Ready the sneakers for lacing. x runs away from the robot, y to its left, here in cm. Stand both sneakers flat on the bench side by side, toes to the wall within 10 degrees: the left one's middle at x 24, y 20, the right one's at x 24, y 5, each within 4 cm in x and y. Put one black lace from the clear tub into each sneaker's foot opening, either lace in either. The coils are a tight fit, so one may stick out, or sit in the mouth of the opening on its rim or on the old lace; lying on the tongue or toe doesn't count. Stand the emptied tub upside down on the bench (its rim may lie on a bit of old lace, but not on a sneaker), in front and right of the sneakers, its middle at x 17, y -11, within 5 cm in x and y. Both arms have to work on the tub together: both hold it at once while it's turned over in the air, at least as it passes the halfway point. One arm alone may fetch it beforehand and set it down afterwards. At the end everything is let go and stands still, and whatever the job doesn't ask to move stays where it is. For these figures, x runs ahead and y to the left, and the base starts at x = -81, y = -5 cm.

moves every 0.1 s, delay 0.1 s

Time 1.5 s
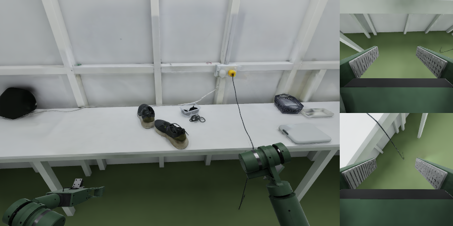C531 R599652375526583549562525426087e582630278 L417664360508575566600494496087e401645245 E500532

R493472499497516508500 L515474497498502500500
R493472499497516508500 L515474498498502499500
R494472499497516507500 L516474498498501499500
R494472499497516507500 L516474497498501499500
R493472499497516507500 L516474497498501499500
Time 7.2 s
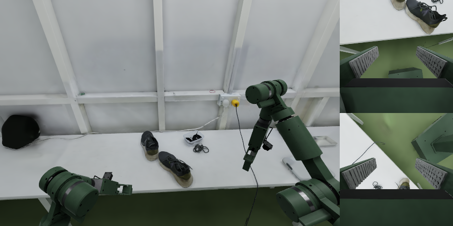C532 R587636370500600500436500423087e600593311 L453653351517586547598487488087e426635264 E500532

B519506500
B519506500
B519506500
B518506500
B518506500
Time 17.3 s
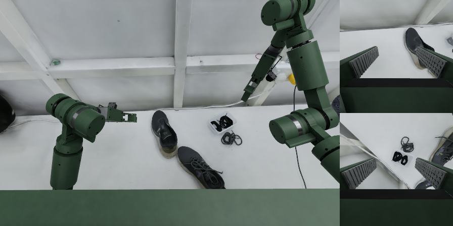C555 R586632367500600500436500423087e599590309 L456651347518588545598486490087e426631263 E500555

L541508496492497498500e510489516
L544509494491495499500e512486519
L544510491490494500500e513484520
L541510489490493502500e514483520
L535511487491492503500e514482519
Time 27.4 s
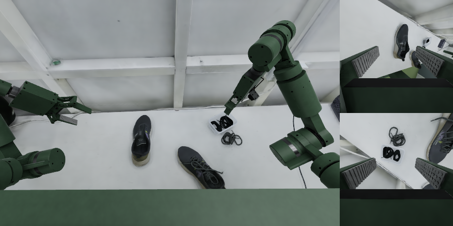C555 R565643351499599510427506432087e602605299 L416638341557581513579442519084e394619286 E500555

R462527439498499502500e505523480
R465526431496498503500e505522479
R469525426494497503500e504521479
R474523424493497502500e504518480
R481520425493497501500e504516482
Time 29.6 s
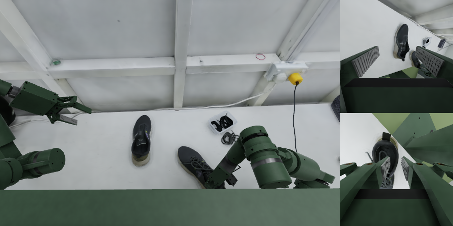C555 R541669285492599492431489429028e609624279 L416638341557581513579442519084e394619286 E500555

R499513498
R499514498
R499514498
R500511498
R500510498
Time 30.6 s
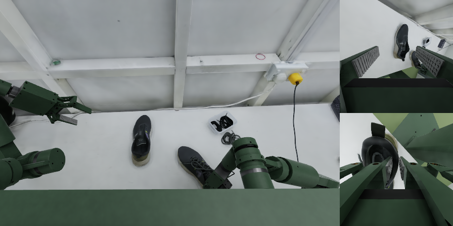C555 R540680283492599492430489429006e612626275 L416638341557581513579442519084e394619286 E500555

R501500500500500500495
R500500500500500500495
R500500500500500500495
R500489500
R500479500
R498476501
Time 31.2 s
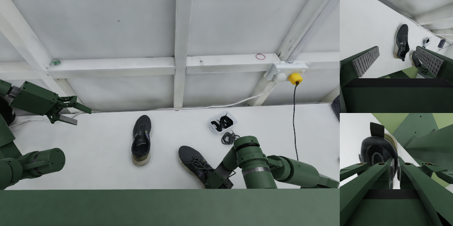C555 R541676283492599492430489429006e611626276 L416638341557581513579442519084e394619286 E500555

R499477500
R499487500
R498496501
hold
hold
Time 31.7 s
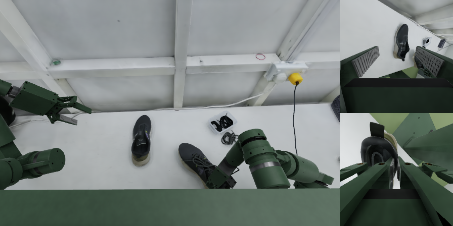C555 R541670283492599492430489429006e607624278 L416638341557581513579442519084e394619286 E500555

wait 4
R498500501500501500495e498499501
R493501506499503500495e494498503
R485502512499505500495e489496507
R477503517499507500495e484493510
R472503522499508500495e479491512
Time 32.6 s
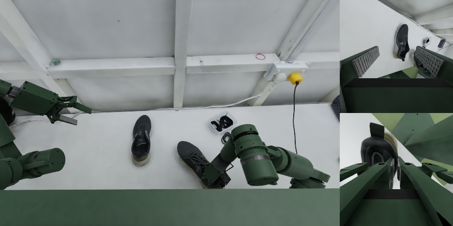C555 R536671287491599491426488434006e604623280 L416638341557581513579442519084e394619286 E500555

R467503526499510500495e476489513
R464503530499511500495e473486514
R463503532499512500495e471484514
R462502533500513500495e470483513
R463501533500513500495e469481511
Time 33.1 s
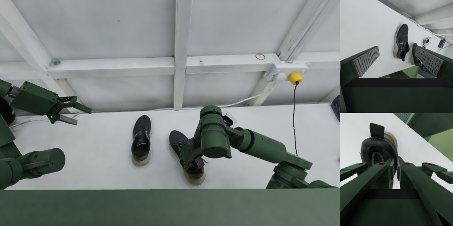C555 R517673302489599491414487451006e590616287 L416638341557581513579442519084e394619286 E500555

R465501532500513500495e469480510
R468500531500513499495e470479508
R471499529501513499495e471478506
R474499527501512500495e474480504
R479499524501510499495e477482503
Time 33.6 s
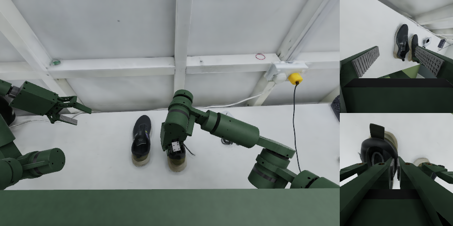C555 R498674321488599495404487476006e574605291 L416638341557581513579442519084e394619286 E500555

R483499520502509499495e480483501
R487499515502507500495e485487500
R492499511501505500495e489490500
R496499507e492493500
R498499502e496496500
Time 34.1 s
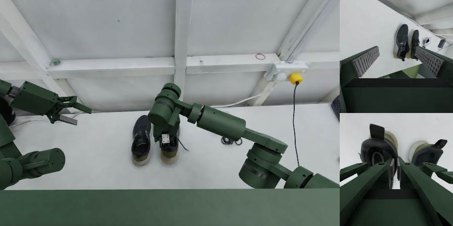C555 R492674328488599498402488487006e566599292 L416638341557581513579442519084e394619286 E500555

hold
hold
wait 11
R500506500
R500512500
R501514500
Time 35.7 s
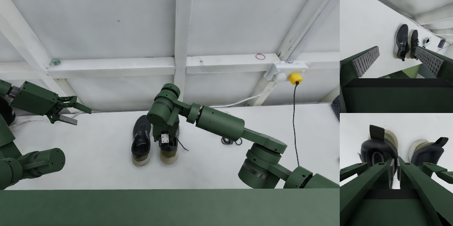C555 R492676328488599498402488487006e565599291 L416638341557581513579442519084e394619286 E500555

R501514500
R501508500
R501502500500500499521
R501501500500501499521
R501500500500501500518
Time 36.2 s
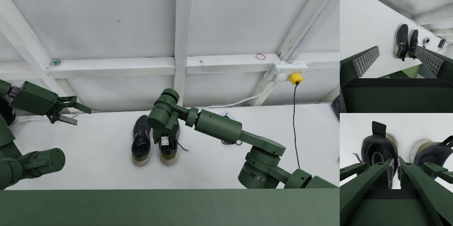C555 R492680328489599499401489487021e565600290 L416638341557581513579442519084e394619286 E500555

R500500500500500500505
hold
hold
hold
R501492500
R502484501
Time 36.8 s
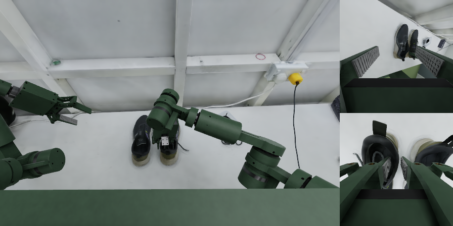C555 R492678328489599498401489487025e565599291 L416638341557581513579442519084e394619286 E500555

R502471501500500500520
R503461501500500500520
R501458502500500501514
R500458501
R499468501
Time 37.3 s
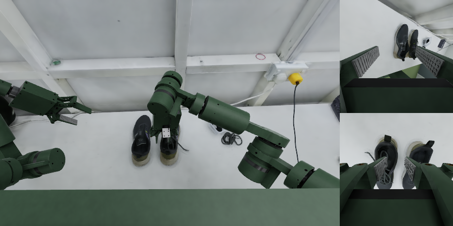C555 R494659328489599498401489487043e566595295 L416638341557581513579442519084e394619286 E500555

R499477501
R500488500
R499497500
hold
hold
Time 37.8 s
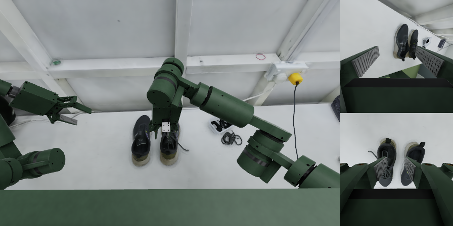C555 R493654328488599498402488487043e566591297 L416638341557581513579442519084e394619286 E500555

hold
R501500501e500500500
R505501505501498500500e502501500
R510503510501495500500e505503501
R514504515501494500500e507505502
R519505519501493500500e510507502
R524508521502491500500e513509502
R529510523502490500500e516512501
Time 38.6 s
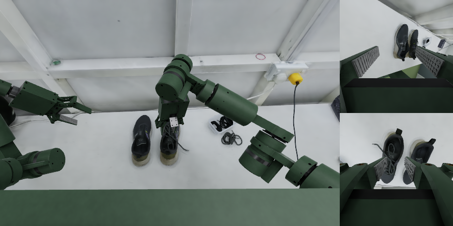C555 R501656336489599500404489475043e569594297 L416638341557581513579442519084e394619286 E500555

R534511525502490500500e517512501
R539512525502489500500e518512501
R543514524502488499500e518512500
R545515523501489498500e517512499
R548516521501489498500e518511499
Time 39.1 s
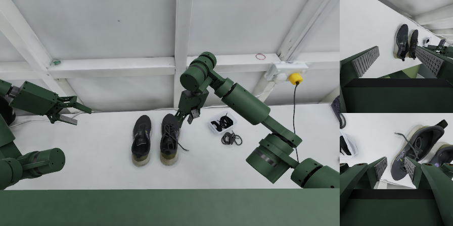C555 R521662350490599501412491454043e579601298 L416638341557581513579442519084e394619286 E500555

R550516519501488497500e520513498
R551516516501488497500e518512497
R551516513501489497500e518512496
R549516510500490497500e518511496
R546514507500491497500e516509496
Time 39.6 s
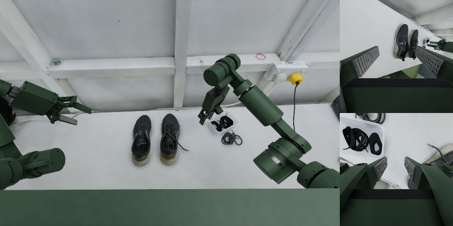C555 R550672359495600501426497433043e589607296 L416638341557581513579442519084e394619286 E500555

R542513504499492497500e514508496
R536511502499493497500e511506497
R530508502500495498500e510506497
R522506501499496499500e507504497
R513504500e503501499
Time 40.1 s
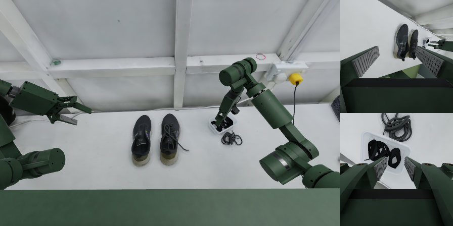C555 R567677361499600500434500425043e595611294 L416638341557581513579442519084e394619286 E500555

R504501500e502501499
hold
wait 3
R500506499
R500512499500499499500
R501513499
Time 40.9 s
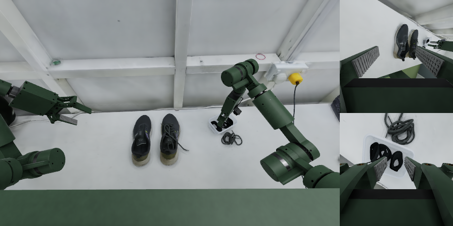C555 R569679361500600500435500424043e595612294 L416638341557581513579442519084e394619286 E500555

R500512499
R500513499
R500514499
R500514499
R501514499
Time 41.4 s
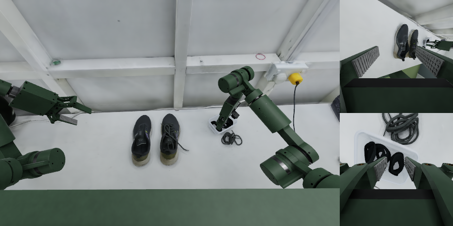C555 R569687361500600500435500424043e595613292 L416638341557581513579442519084e394619286 E500555

R501513498
R500513499
R500513500
R500510499
R500505499500499500495
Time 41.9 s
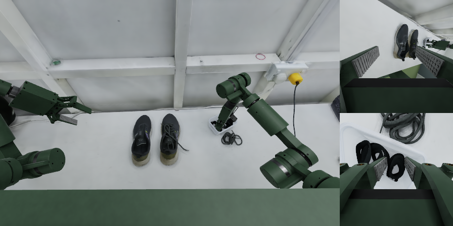C555 R570693361500600500435500424043e595614291 L416638341557581513579442519084e394619286 E500555

R500501499500499500495
R500501499500500500495
R500501499500500500495
R500501498500500500495
R500501498499500501495
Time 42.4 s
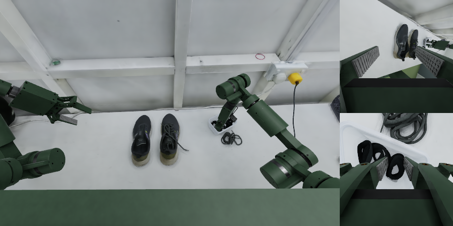C555 R570693361501600501436501424036e595615291 L416638341557581513579442519084e394619286 E500555

R500501498499500501495
R500501499500500500495
R500501499500500500495
R500489498499500500507
R500477498
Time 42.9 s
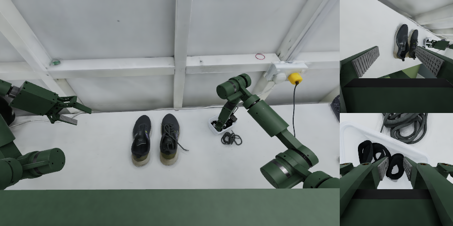C555 R570693360500600500436500424035e595615291 L416638341557581513579442519084e394619286 E500555

R499466502
R499461501
R499467501
R500474502
R500486501
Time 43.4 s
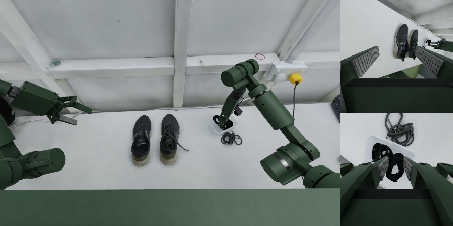C555 R570675360500600499436500424036e596611294 L416638341557581513579442519084e394619286 E500555

R499496501
hold
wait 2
R498499500501498500500e500500499
R494497502502494500500e499500500
R488495503503488499500e497498501
